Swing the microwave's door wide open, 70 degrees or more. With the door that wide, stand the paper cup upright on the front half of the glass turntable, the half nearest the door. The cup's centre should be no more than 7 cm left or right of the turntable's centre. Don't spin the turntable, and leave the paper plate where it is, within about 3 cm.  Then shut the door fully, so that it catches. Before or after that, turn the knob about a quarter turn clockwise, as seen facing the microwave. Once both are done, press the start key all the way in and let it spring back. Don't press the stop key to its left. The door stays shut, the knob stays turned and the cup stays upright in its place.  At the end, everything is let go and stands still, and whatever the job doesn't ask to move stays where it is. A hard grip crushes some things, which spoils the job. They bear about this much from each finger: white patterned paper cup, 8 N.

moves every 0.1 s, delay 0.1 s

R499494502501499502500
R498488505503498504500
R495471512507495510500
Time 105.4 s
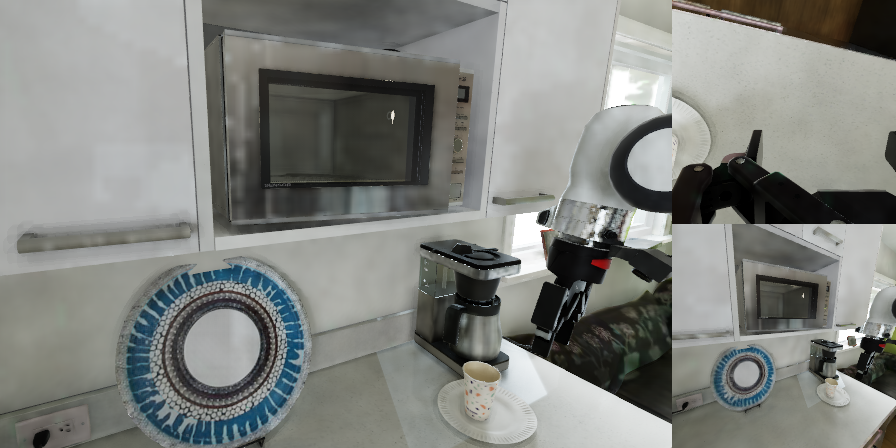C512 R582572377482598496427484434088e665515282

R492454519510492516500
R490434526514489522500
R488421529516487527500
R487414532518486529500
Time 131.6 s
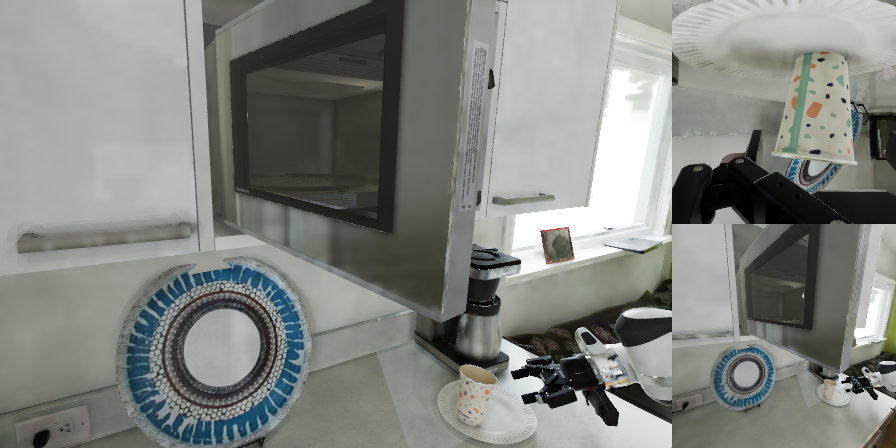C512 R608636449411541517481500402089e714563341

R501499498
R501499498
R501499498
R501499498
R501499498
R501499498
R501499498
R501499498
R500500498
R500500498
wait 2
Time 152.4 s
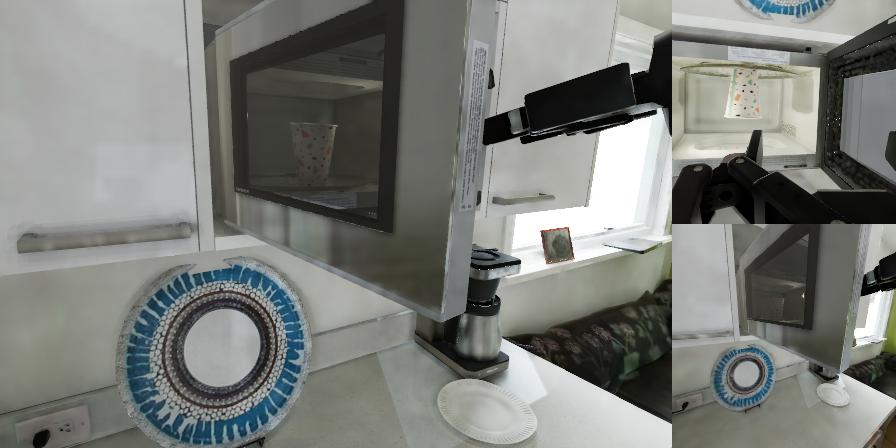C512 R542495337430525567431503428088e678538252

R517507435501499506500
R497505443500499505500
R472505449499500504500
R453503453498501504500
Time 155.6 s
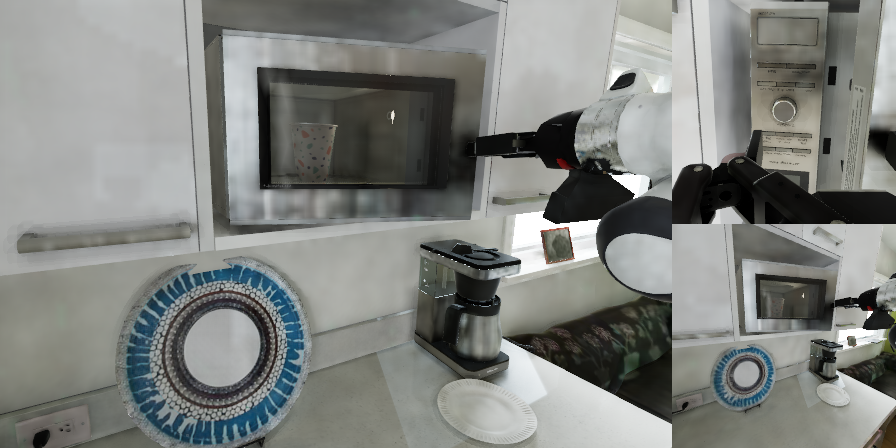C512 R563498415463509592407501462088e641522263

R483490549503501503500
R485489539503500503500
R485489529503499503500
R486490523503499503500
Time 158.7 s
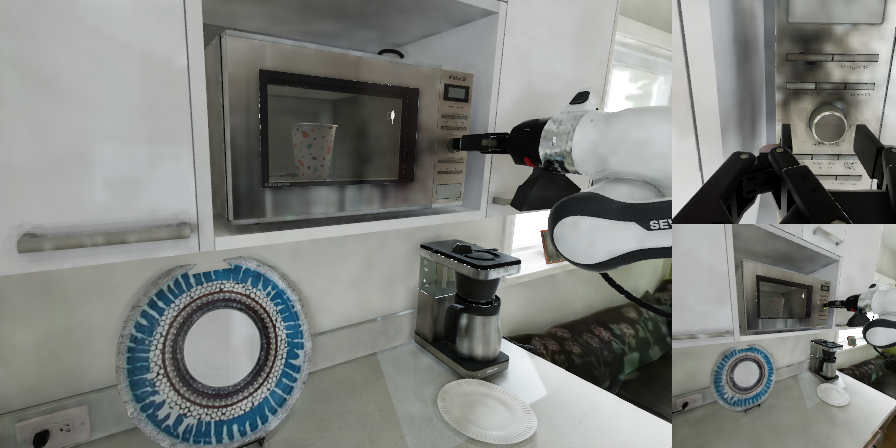C512 R562495434451501587413499451050e645511288

R498504498
R499502499
hold
hold
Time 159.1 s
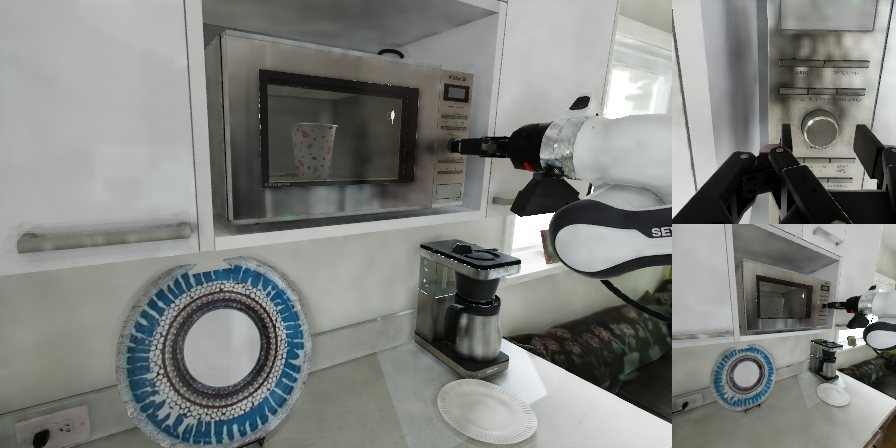C512 R562497433449500586414500449050e646511288

R499499502
R498499504
R496498507
R494497510
R493496512
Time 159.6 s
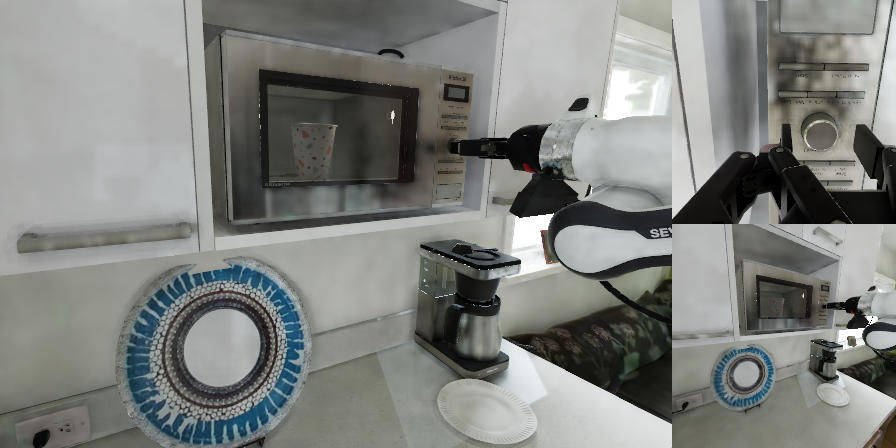C512 R561497434449500586414500449050e646511289

R493495512
R494494510
R495494507
R496494505
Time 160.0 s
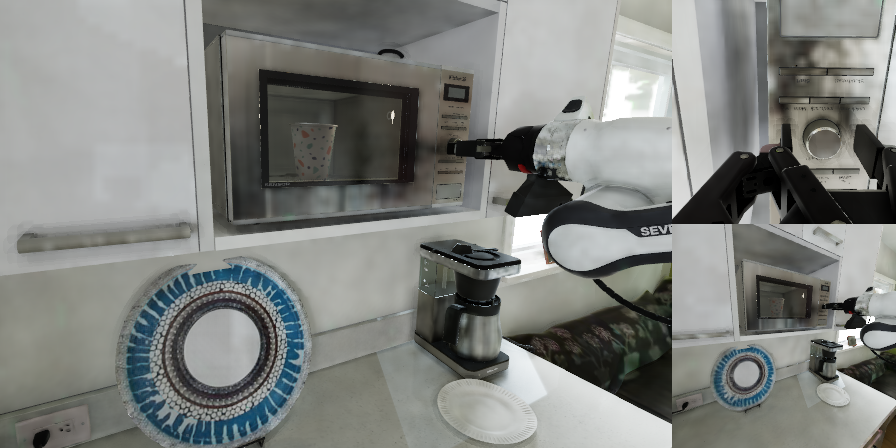C512 R560497436449500586414499449050e645511291

R497494504
R497494503500501500460
R498496504500501500460
R500498503500501500460
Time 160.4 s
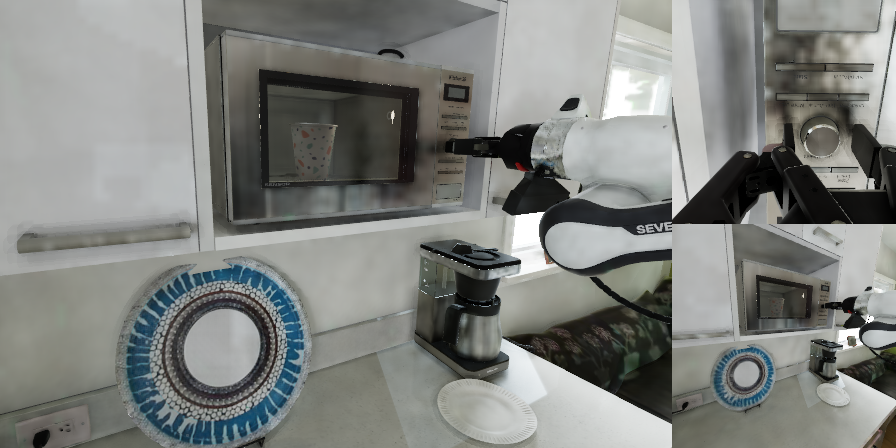C512 R559496436449500586414500449037e645511292

R501500503499501500463
R500500501499501500473
R500500501499501500473
R500500501499501500473
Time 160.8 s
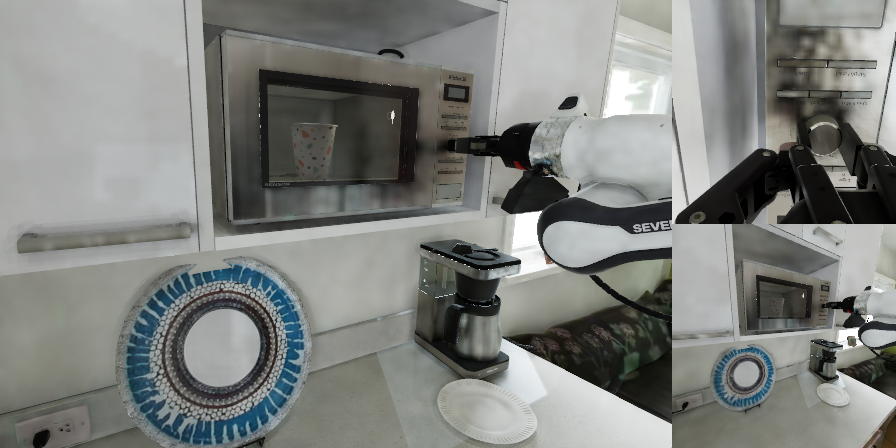C512 R559496436449499586414500449028e644511292

hold
hold
hold
hold
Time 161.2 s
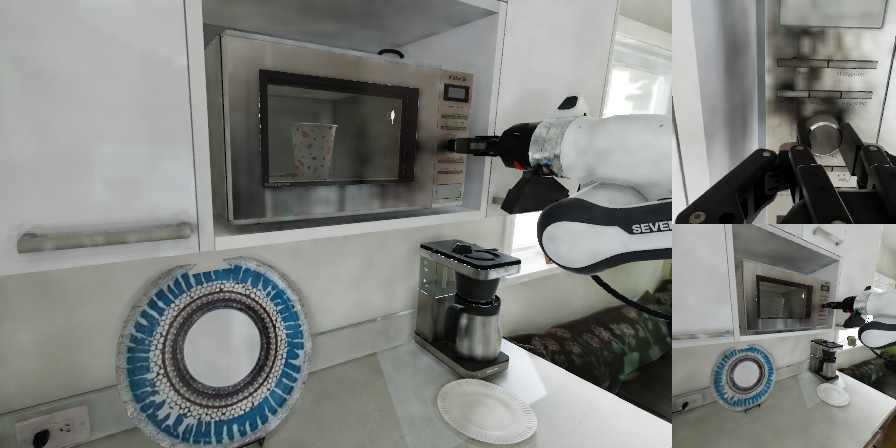C512 R559496436450499586414501450028e644511292

R500500501492500512490
R500500501486500523490
R500500501475500542490
R500500501468500555490
R500500501463500564490
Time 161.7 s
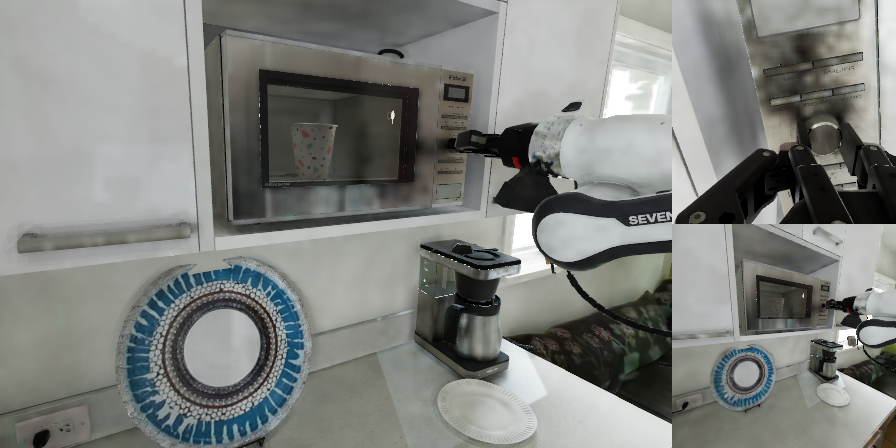C512 R559496436450499587419465453028e644511292

R500500501461500567490
R500500501461499567490
R500500501462499566490
R500500501467499557490
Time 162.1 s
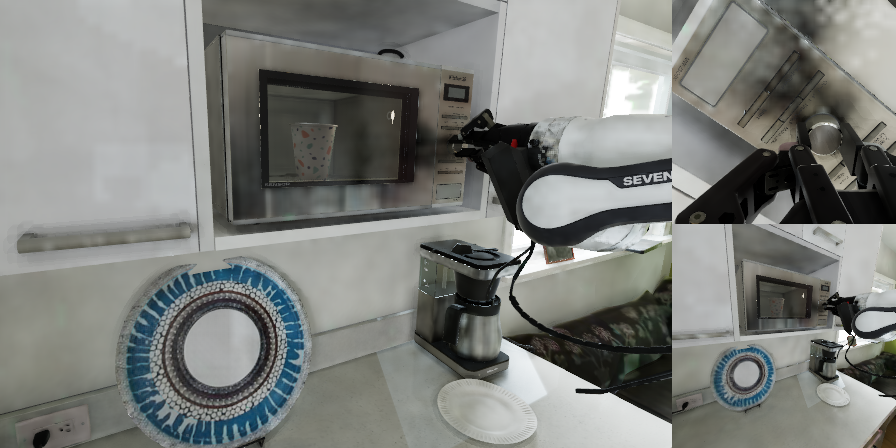C512 R559496436450500587462410478028e645510293

R500500501472499549490
R500500501481499533490
R500500501488499520490
R500500501493499511490
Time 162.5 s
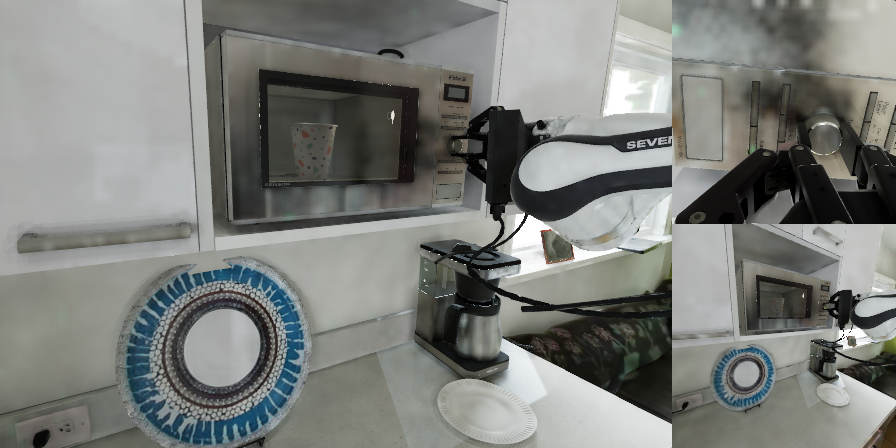C512 R559496436451500587497400498028e646510294

R500500501495499507490
R500500501496499506490
R500500501497499505490
R500500501498499503490
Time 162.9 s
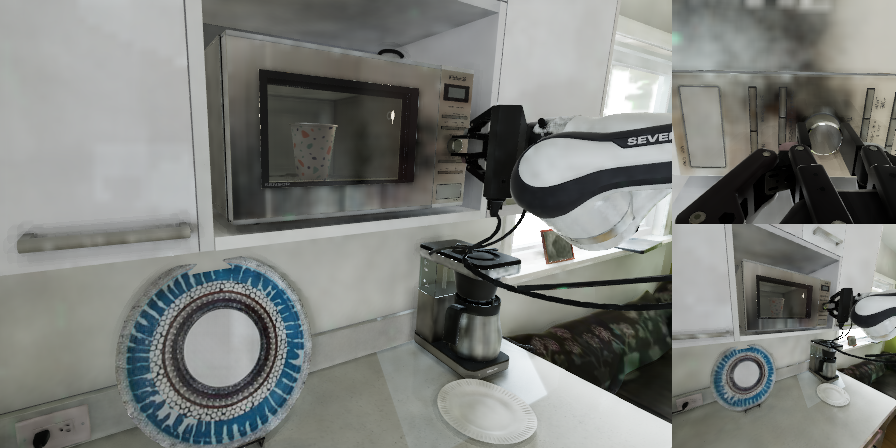C512 R559496436450500587502400501028e646510294

hold
hold
hold
hold
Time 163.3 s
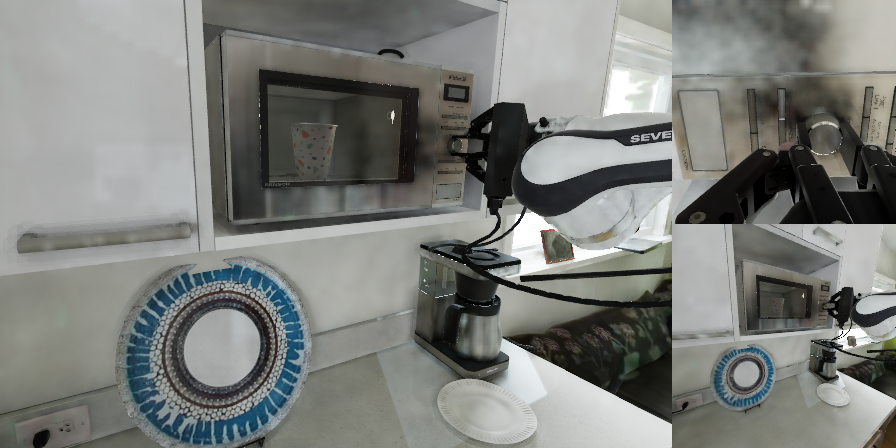C512 R559496436450500586503400502028e647510294

hold
R501500500500500500517
R502500499500500500517
R504500494500500499517
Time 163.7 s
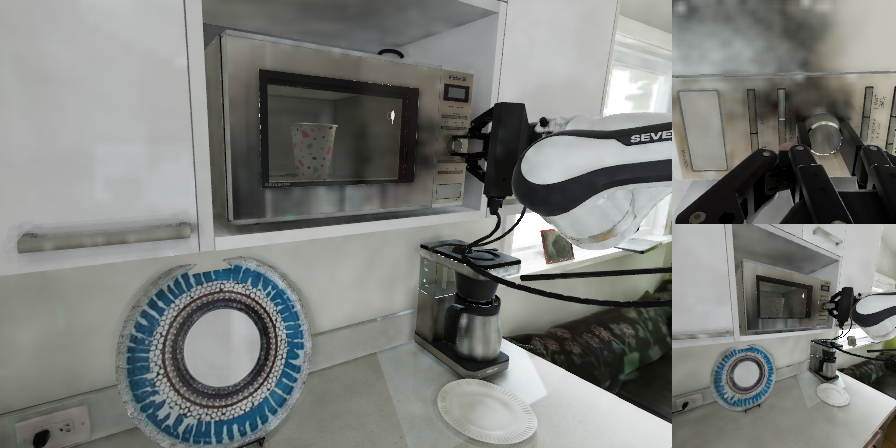C512 R559496437450500587504400502035e647510295

R505500488500500498509
R506501481501500497500
R509502475501500496500
R511513477501500495500
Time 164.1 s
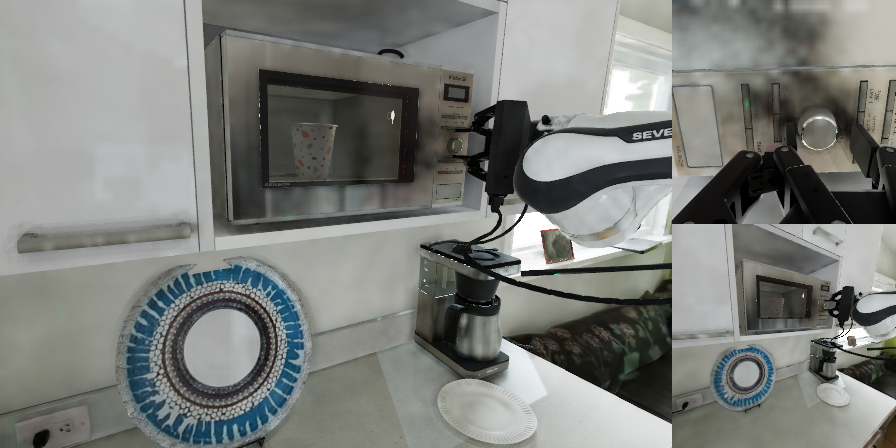C512 R560495436450499587505400501044e648510294

R513524482500500494500
R513536489499500494460
R514541495499500494460
R511536499500500495460
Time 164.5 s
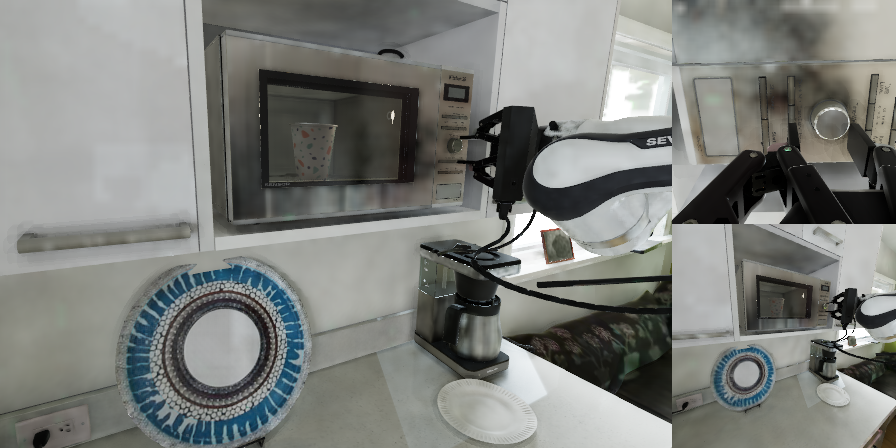C512 R563501435450502587503400504031e650511293

R508530501501500495469
R502520502502499496479
R497512502502499497489
R497507499502500498500
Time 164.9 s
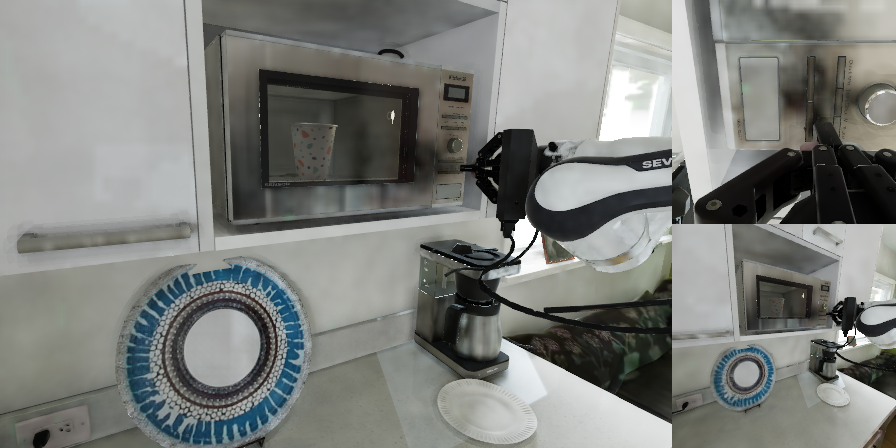C512 R564508438450505586500400505000e652510296

R497503496
R498500495
R499499494
R499499494
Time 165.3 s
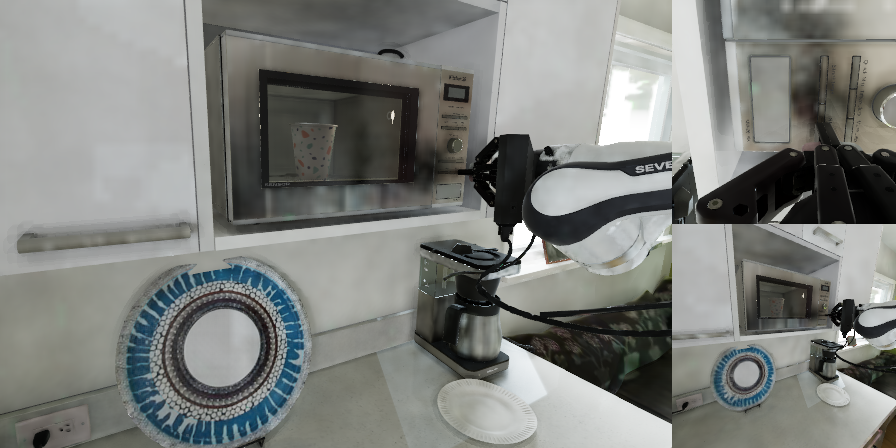C512 R564509439450505586499400506000e652510297

R499499494
R499500494
R499502495
R501503497
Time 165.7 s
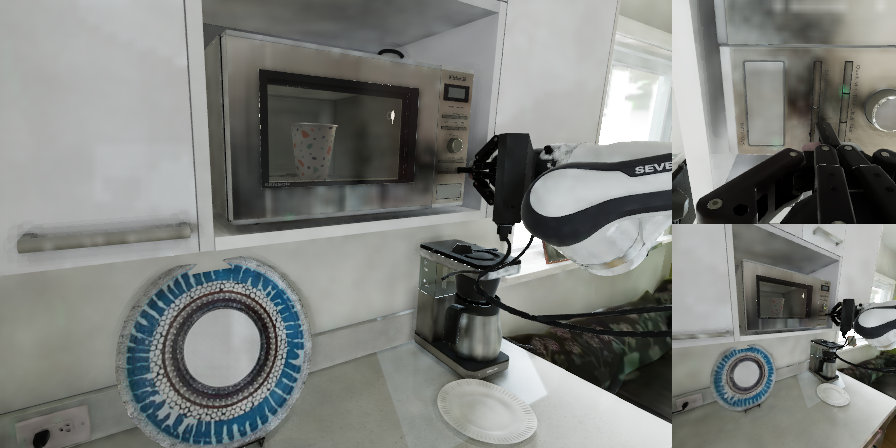C512 R563508438450504586499400504000e652510297

R503503499
R504502499
R503501499
R502500498
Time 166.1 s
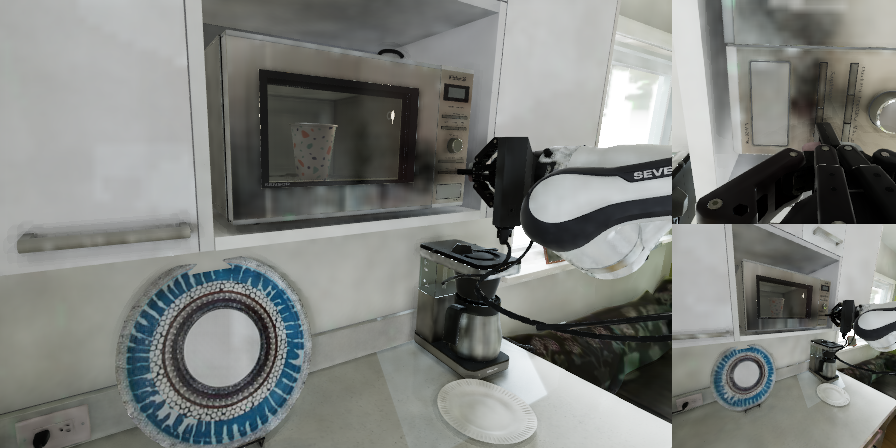C512 R564509438450504587498400503000e652510297

R501499498
R500499498
R500499498
hold
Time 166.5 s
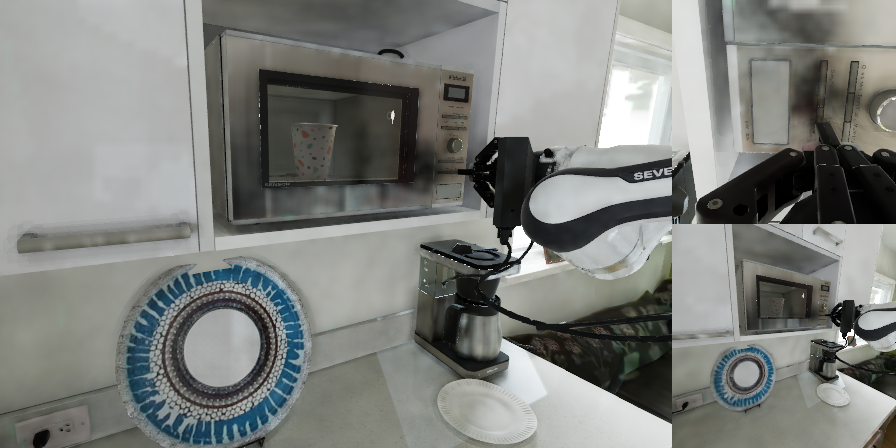C512 R564509437450504587499400503000e652510297

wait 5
R499500502
R498500504
R497500506
R495500507
R494500509
R494500511
R493500512
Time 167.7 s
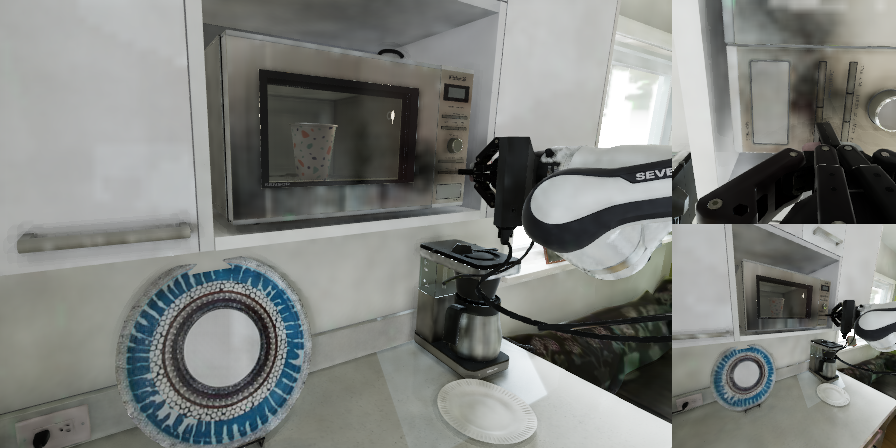C512 R564509437450504587499400504000e652510296

R493499512
R494497512
R494496512
R495496512
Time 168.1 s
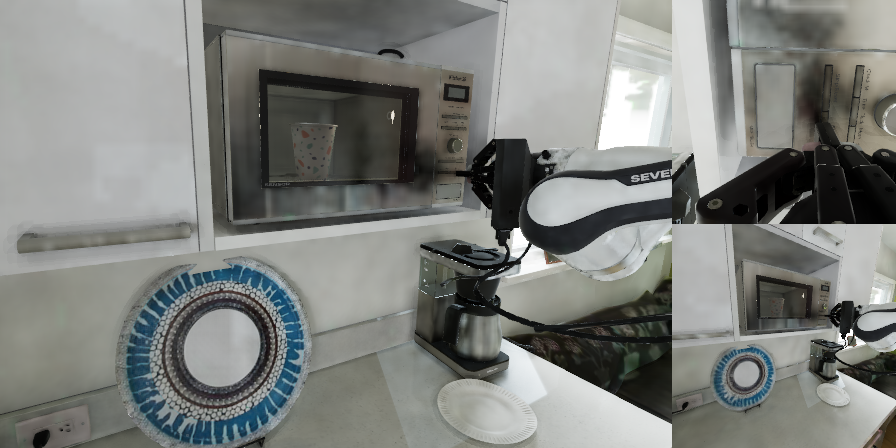C512 R563510438450504587498400504000e651510297

R495496511
R496497510
R496497510
R497497510
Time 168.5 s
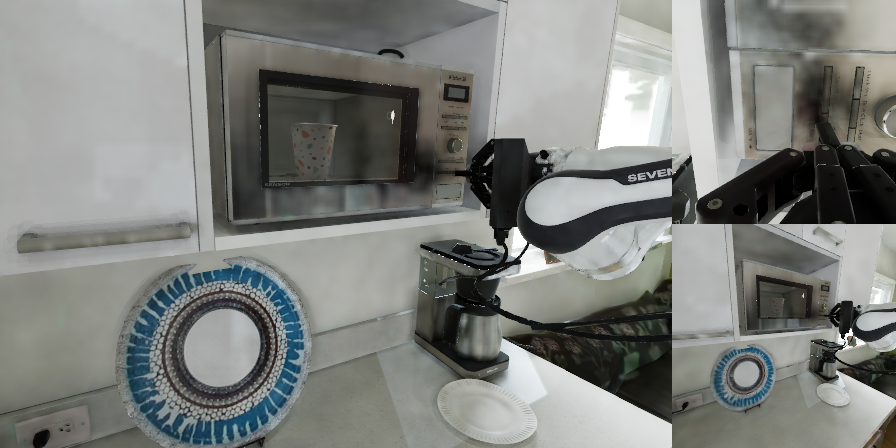C512 R562509438450504587498400504000e651510298

R497496510
R497497509
R497498506
R497499505
R496499505
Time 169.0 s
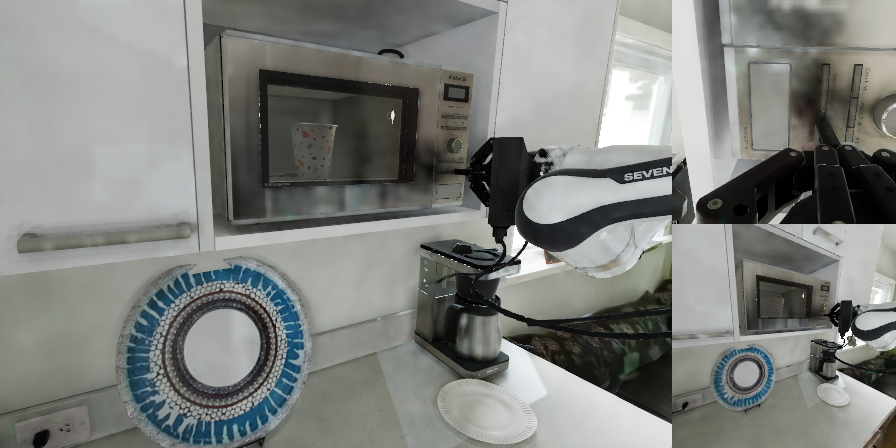C512 R563509439450504587499400503000e652510297

R500499500
R503499495
R509499483
R516499470
R525499455500499500540
R532500443500499500540
R533502440499499499540
R532505441499499498540
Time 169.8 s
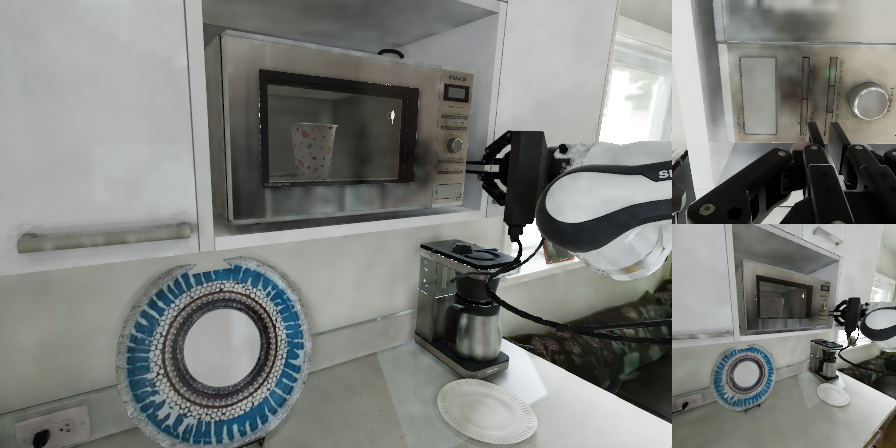C512 R568505430450501587501400502022e656512289

R526508451499500497540
R521510462499500496540
R515512475499500496540
R510511485499500496540
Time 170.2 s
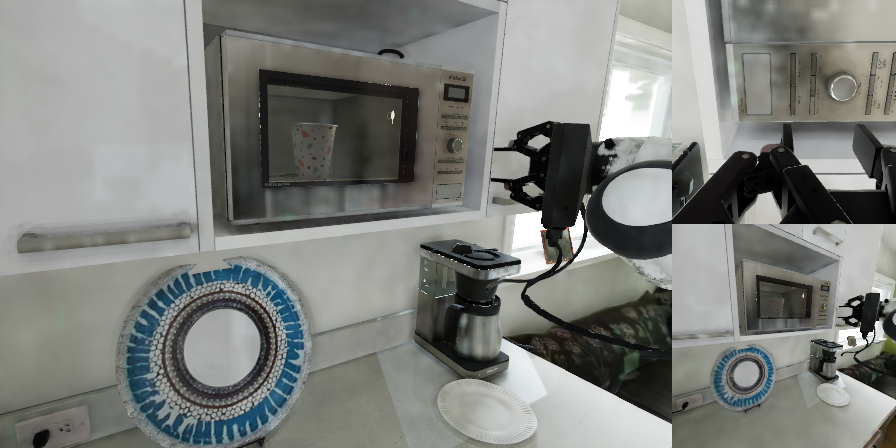C512 R574505419450501586501400502058e661516278

R507511490499500497531
R505510493499500497522
R505509493499500497513
R505508493
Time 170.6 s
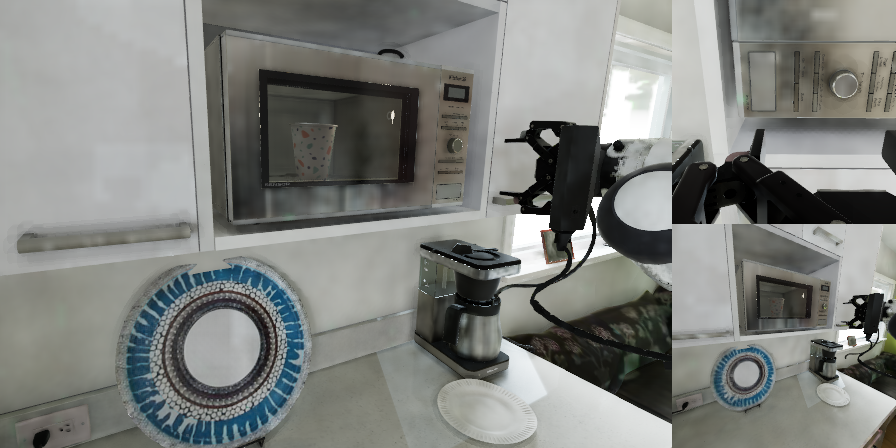C512 R574506418449502586500400503089e662517276

R504506493
R503503494
R502501496
hold
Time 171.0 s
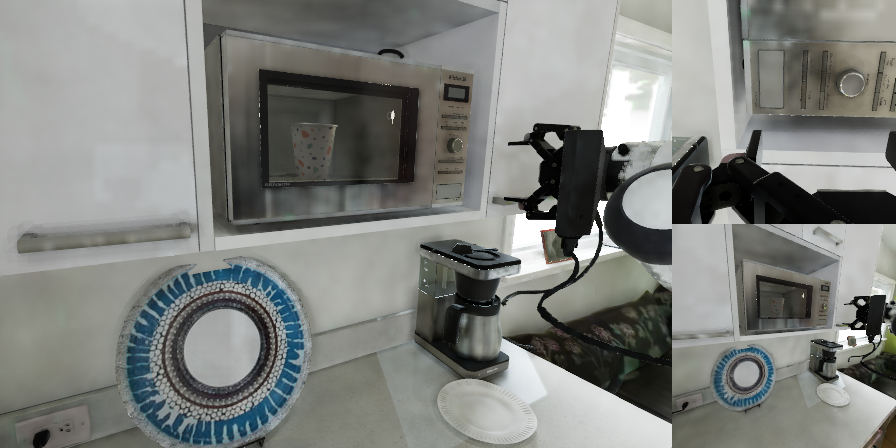C512 R575507417449504586498400503089e663517274

hold
R500500502
R499500502
R499500502
R499500502
R499500502
R499500502
R499500502
R499500502
R499499502
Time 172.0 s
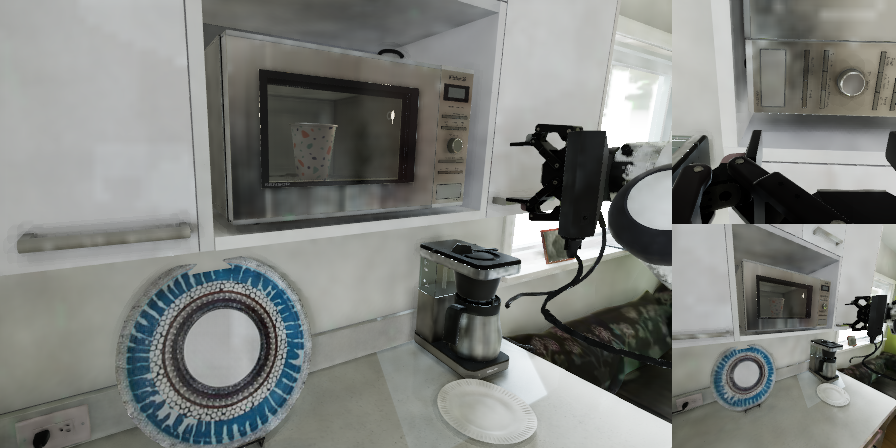C512 R576508416449504586498400504089e663518273

R499499502
R499498501
R500498501
R500497501
R500497501
R500497501
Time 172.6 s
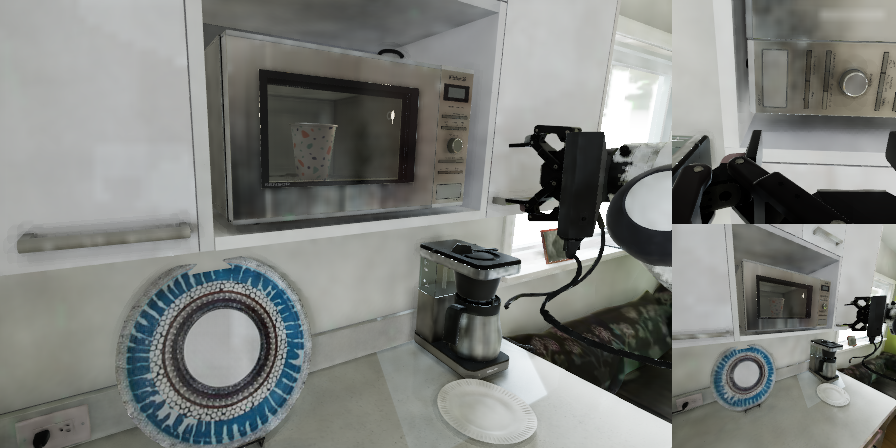C512 R575508417449504586498400504089e663518274

hold
hold
hold
hold
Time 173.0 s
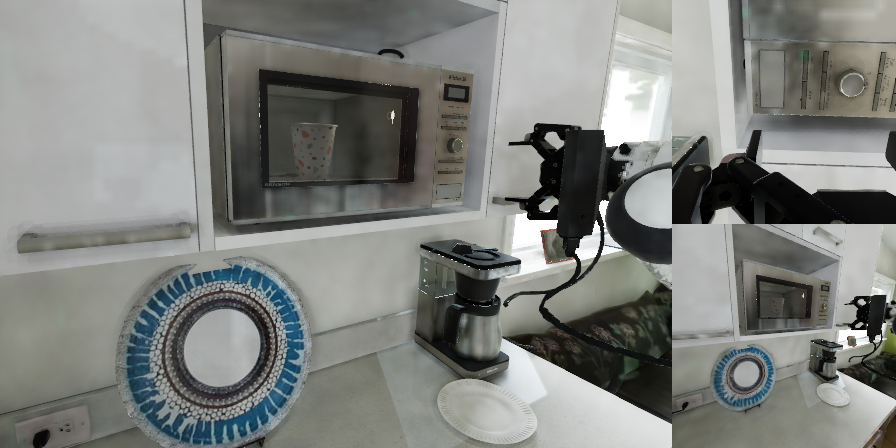C512 R575507417449504586498400504089e663518274

hold
hold
hold
hold
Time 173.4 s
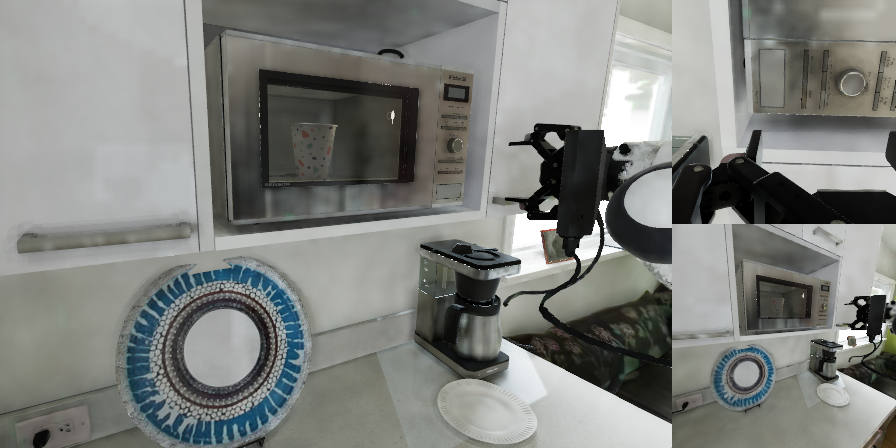C512 R575507417450504586498400504089e663518274

hold
hold
hold
hold
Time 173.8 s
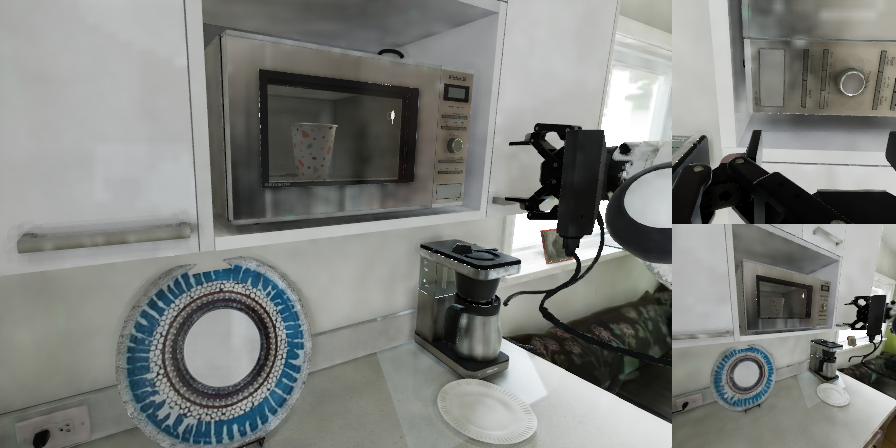C512 R576507417450504586498400503089e663518274

hold
hold
hold
hold
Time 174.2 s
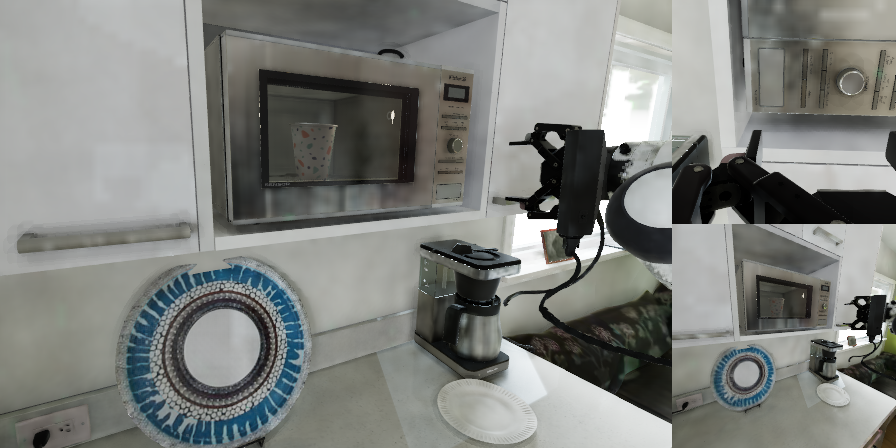C512 R576507417450504586498400503089e663518274

done
